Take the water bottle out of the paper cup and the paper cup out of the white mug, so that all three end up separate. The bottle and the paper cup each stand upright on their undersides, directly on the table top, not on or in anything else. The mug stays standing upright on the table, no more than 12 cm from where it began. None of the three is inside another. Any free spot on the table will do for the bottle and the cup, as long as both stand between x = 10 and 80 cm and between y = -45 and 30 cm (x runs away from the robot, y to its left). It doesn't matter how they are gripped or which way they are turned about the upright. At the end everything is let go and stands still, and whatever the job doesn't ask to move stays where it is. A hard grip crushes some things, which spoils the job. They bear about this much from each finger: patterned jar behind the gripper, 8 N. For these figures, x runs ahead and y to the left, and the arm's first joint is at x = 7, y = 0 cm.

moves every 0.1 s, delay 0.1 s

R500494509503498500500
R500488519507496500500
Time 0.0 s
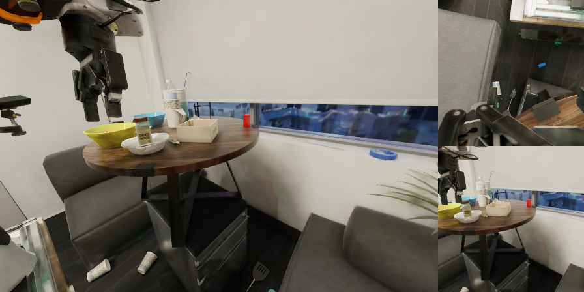C521 R444513319503596474413515547087e344440270

R501477537513492499500
R502467551519488499500
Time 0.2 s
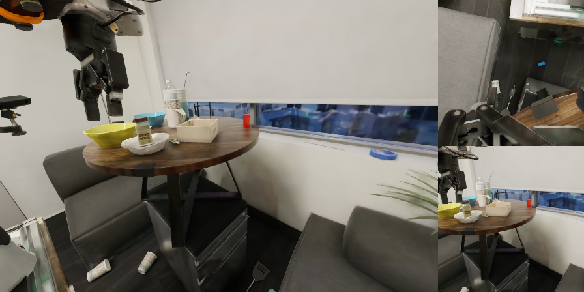C521 R444512322503597476412514546087e344440269

R502460559522486498500
R501458562524485498500
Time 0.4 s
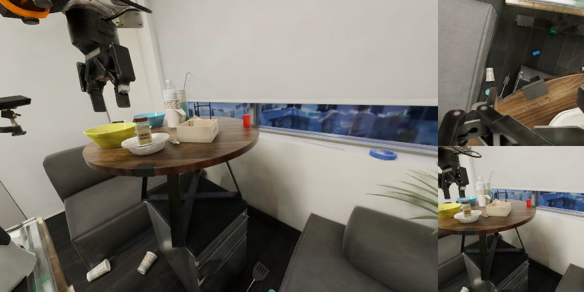C521 R444508329505599484410511542087e345440268

R500462557523486499500
R500467552521487499500
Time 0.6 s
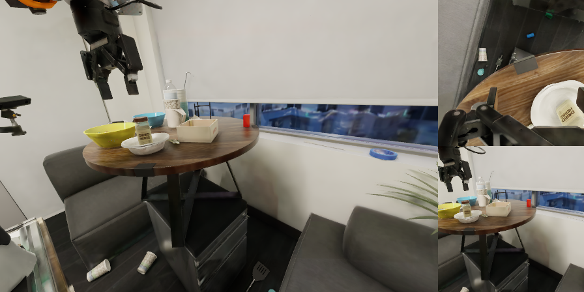C521 R444503339506600495407508536087e347440267

R500472545519488499500
R500475545518489499500
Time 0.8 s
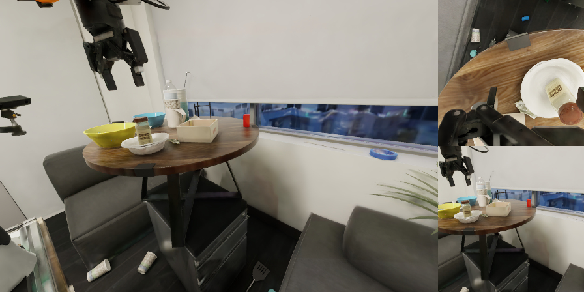C521 R444498346507600505405505531087e349440266

R499477546518489499500
R499478545517489499500
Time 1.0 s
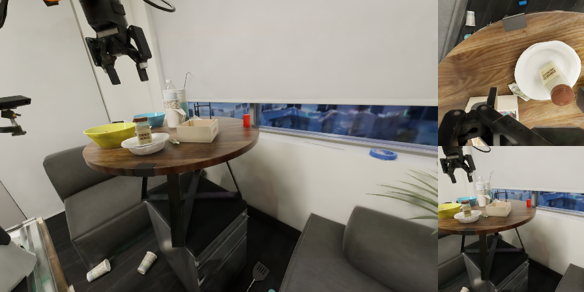C521 R444496353507599513404503527087e350440265

R500480547517489499500
R501481548517489500500
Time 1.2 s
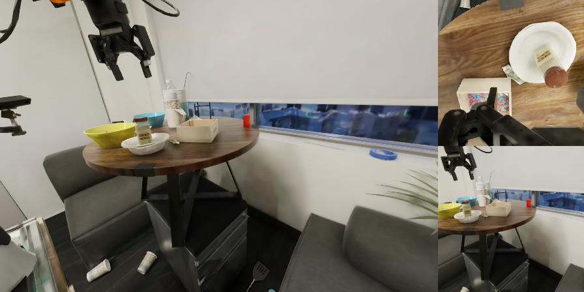C521 R444493360507598521402502522087e352440264

R502482548516489500500
R504483548515490500500
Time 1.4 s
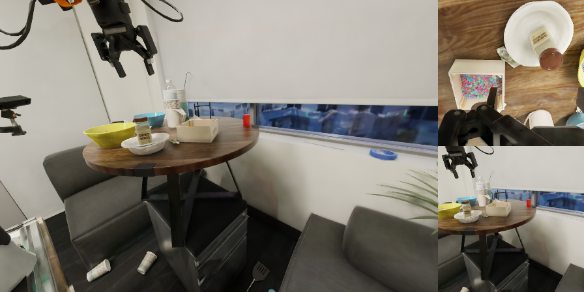C521 R443491366506595529401501517087e354440263

R505485545514491500500
R505486540513492500500
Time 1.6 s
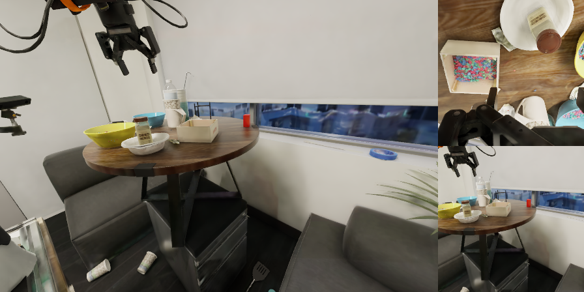C521 R443489373505593536401500512087e356439263

R505488534511493499500
R504489526509494499500
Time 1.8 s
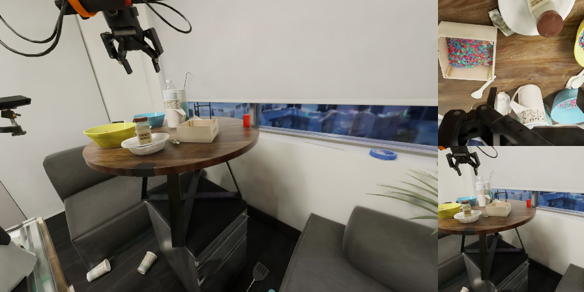C521 R443488378503591542400500508087e358439264

R504489522508495500500
R503489519507496500500
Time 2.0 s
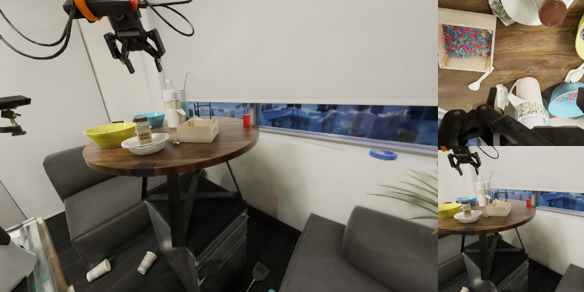C521 R443487382503589545400500506087e360439264

R504490517506496500500
R504491516506496500500
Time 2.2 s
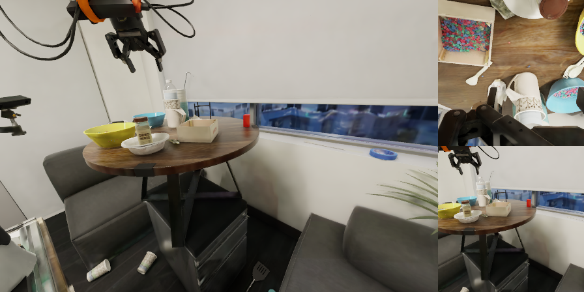C521 R443486384502588547400500504087e361438264

R504491516506497500500
R504492516506497500500
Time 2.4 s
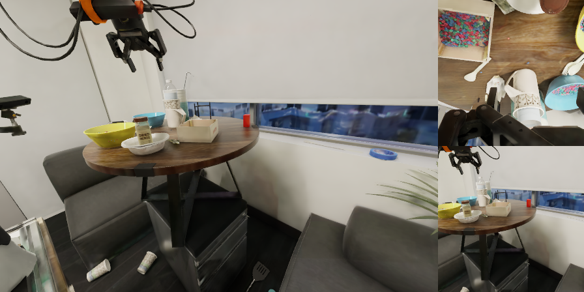C521 R443486385501588548400500503087e362438265

R504492516506497500500
R504492513505497500500
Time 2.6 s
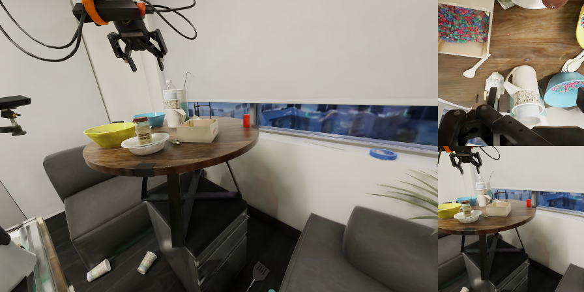C521 R443485387501587550400500502087e362438265

R504493510504498500500
R504493507503499500500
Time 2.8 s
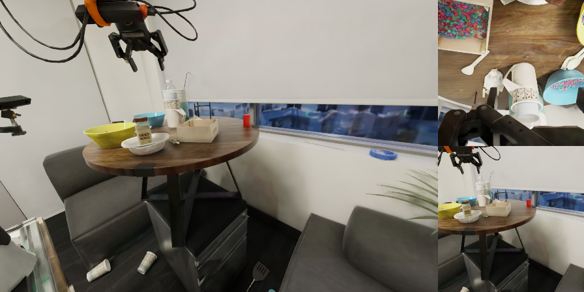C521 R443485388500586551400500501087e363438265

R504494506
R504494506
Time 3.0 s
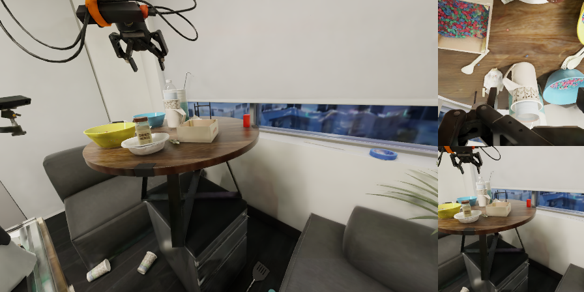C521 R443485388500586551400500501087e363438265

R504494506
R504495505
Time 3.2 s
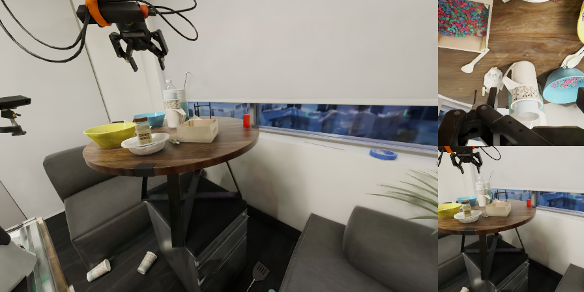C521 R443484389500585552400500500087e363438265

R503497503
R502499502
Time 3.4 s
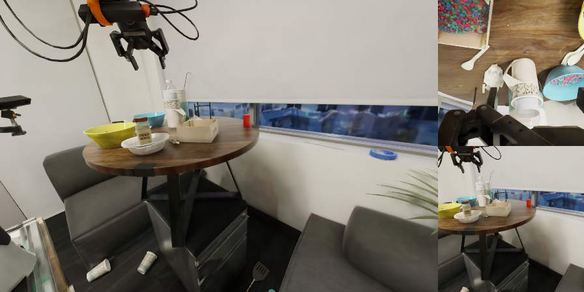C521 R443484390500585553400500500087e363438266

hold
hold
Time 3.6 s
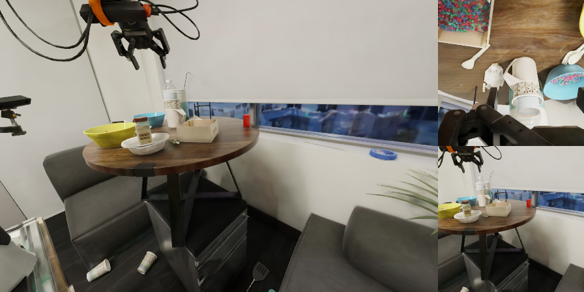C521 R444483390500585553400500500087e364437266

hold
hold
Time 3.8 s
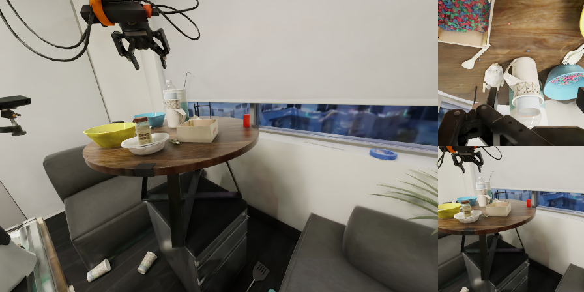C521 R444484390500585553400500500087e364437266

hold
R498498509502499500500
R498497519503498500500
R497496533505497500500
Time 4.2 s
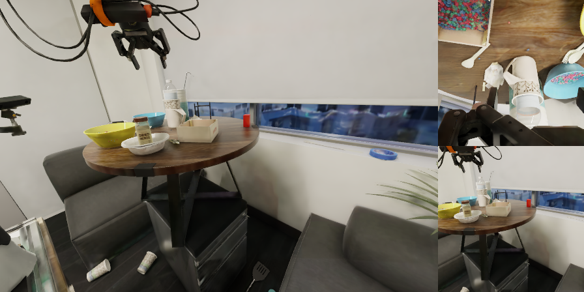C521 R444483391500584554400500500087e364437267

R497496543506497500500
R498497546506497500500
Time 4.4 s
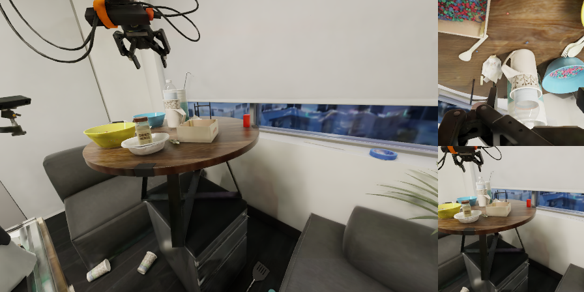C521 R443482395499582557400500498087e365437268

R499498548506496500500
R499498549506496500500
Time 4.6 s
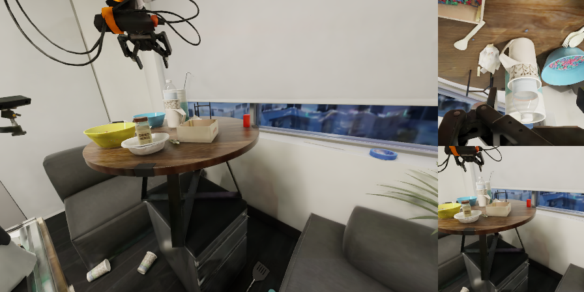C521 R442482401498580559400500497087e367436270

R499497548506496500500
R500498534504497500500
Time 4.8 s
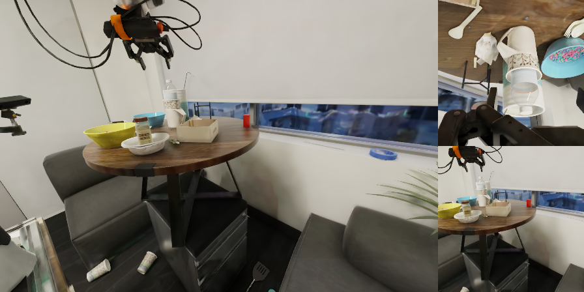C521 R442481410496578563400500495087e370435275

R499499530504498500500
R499500526504498501500
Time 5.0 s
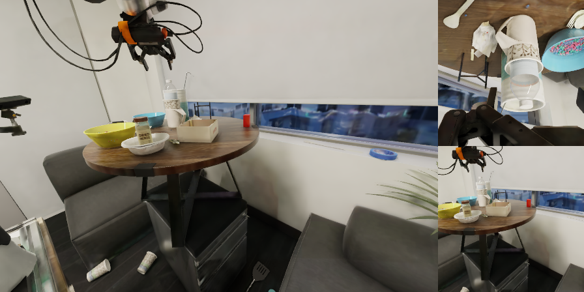C521 R442481416496576565400500493087e372434278

R498500525504498501500
R498500523504498500500
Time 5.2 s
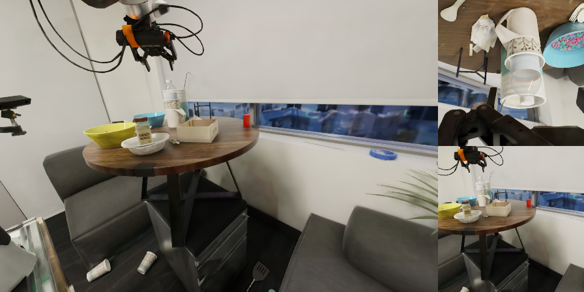C521 R441481419495575566400500492087e373433281

R498500520503498500500
R498500517
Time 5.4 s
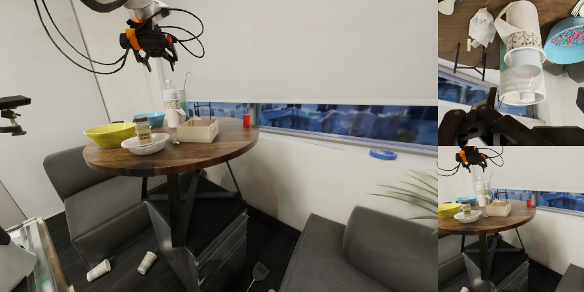C521 R441482422494573568400500491087e374433283

R498500514502499500500
R498500513
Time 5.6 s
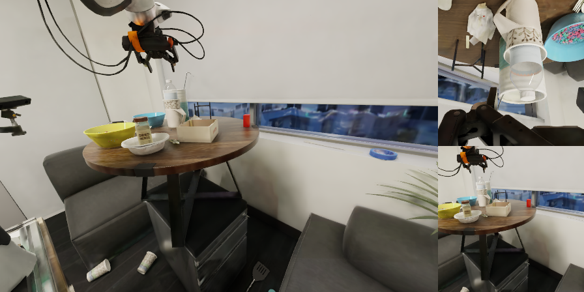C521 R441482425494573568400500491087e375433284

R498501512502499500500
R497501512
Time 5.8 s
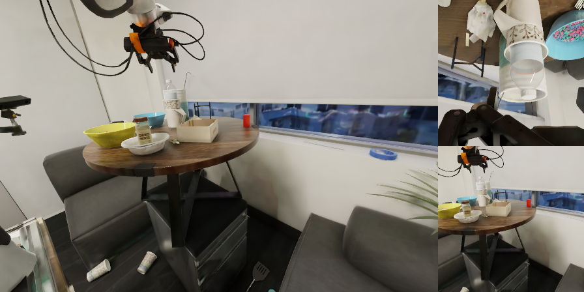C521 R441482426494572569400500491087e375432285

R497501511502498500500
R498500508
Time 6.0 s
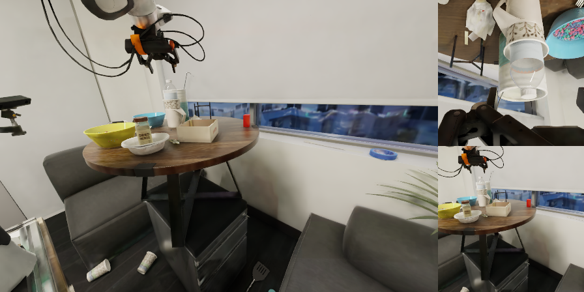C521 R441482427493572570400500491087e375432286

R498499506
R498499503
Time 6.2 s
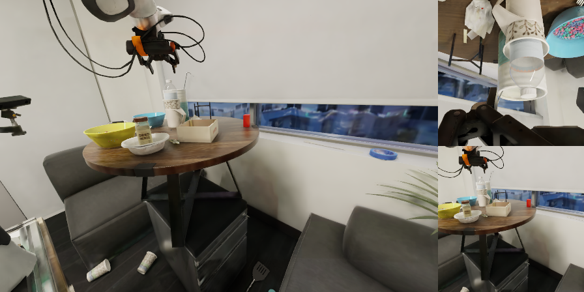C521 R441483429493571570401500490087e376432287

R498498503
R498498503
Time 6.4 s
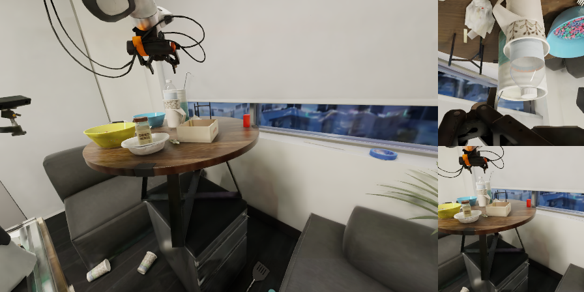C521 R441483429493571570401500490087e376432287

R498498503
R498499502
hold
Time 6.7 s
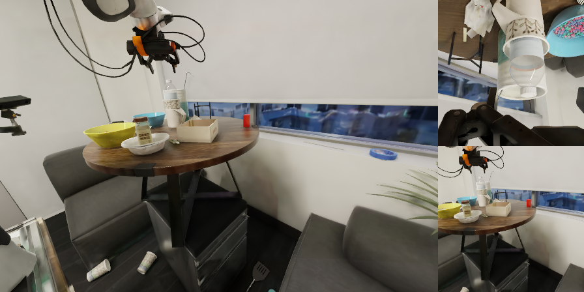C521 R441482429493571570401500489087e376432287

hold
hold
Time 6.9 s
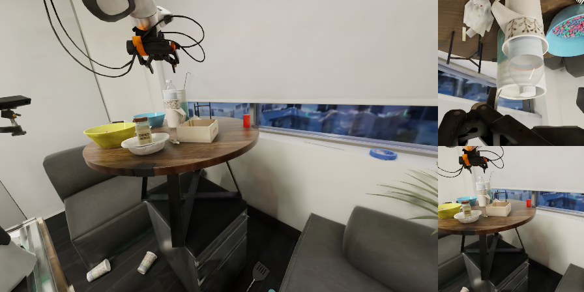C521 R440482429492571570401500489087e376432287

hold
R499503511500500500468
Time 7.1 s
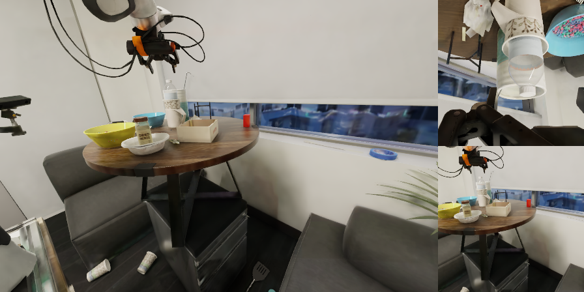C521 R440482429492571570401500489087e376432287

R497506521500500500468
R496510534500500500468
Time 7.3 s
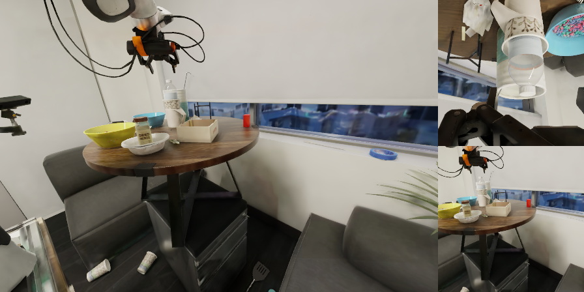C521 R440482430492570571401500489087e376432287

R496514544499501500484
R499512537
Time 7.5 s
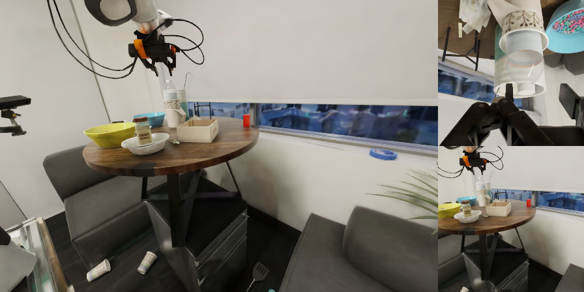C521 R439484435492570571401499489055e377432291

R501511534
R501509531
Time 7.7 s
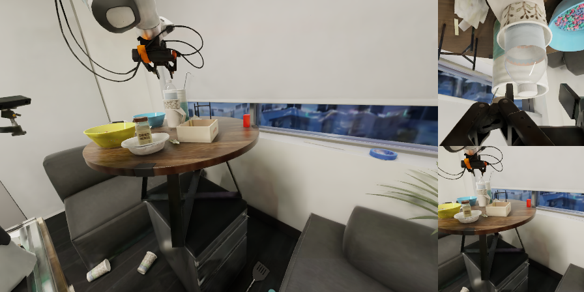C521 R438486441492570571401499489055e377432297

R501505525
R501503520
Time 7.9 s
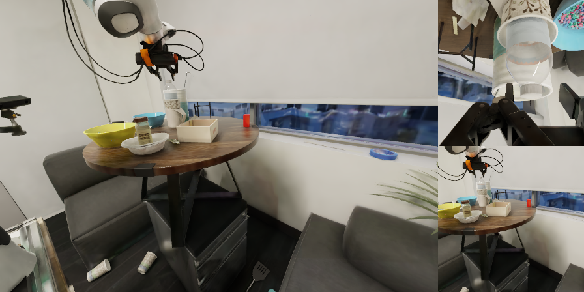C521 R438487444492571570401499489055e377432301

R501500512
R501498506
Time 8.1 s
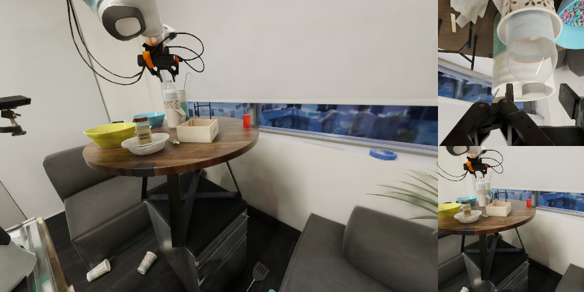C521 R437489449492571570401499490055e377432305

R501497501
R500497499
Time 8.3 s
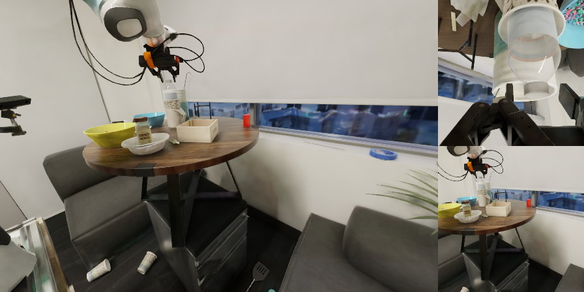C521 R438489450493571570401500490055e377432306

R500498499500500500460
R500499498500500500460
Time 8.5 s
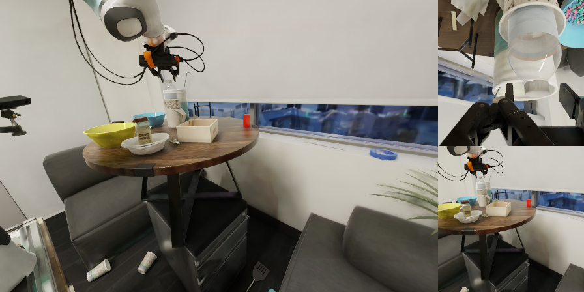C521 R438488450493571570401500490055e377432306

R500499498500500500460
R500499498500500500461
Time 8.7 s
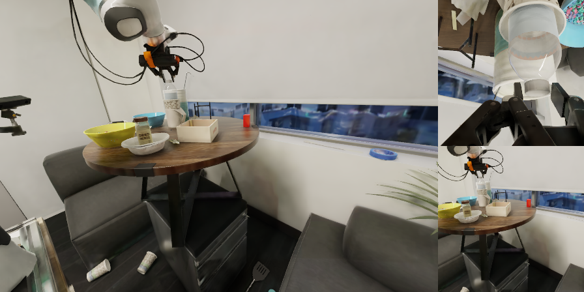C521 R438488450493571570401500490033e377432306

R500499498500500500472
R500499498500500500472
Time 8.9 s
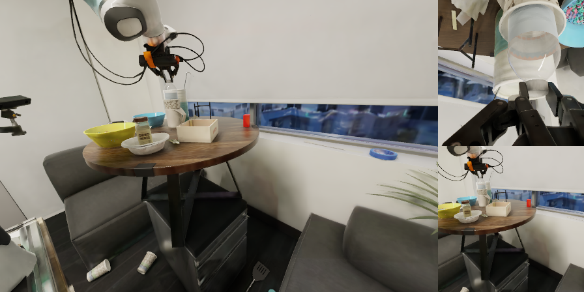C521 R438488450493571570401500490027e377432306

R500499498500500500472
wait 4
R499491499
R499483499
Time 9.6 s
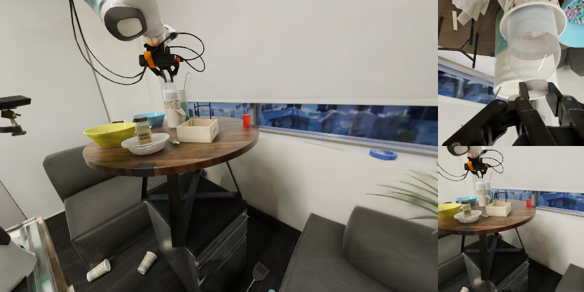C521 R438488450493571570401500490027e377432306

R498466498
R497452497
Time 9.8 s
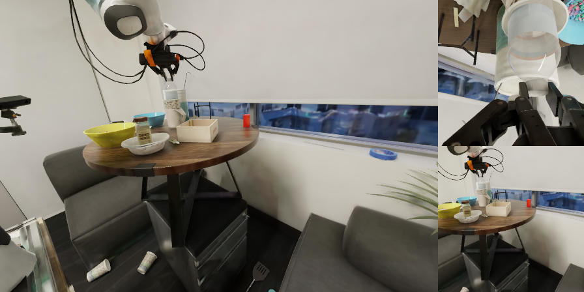C521 R438486450493570571401501490027e377432306

R497438496
R497429496
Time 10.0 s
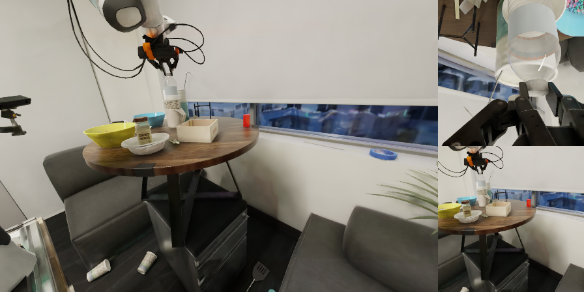C521 R438478450493569572401501489027e377432305

R497430496497499500490
R497434497497499500490
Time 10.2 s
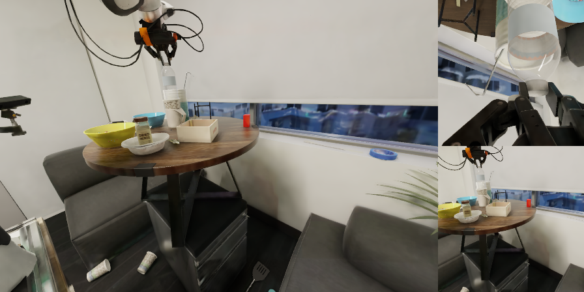C521 R438467450492569572401500489027e377432304

R490454489496499500490
R483473482496500500490
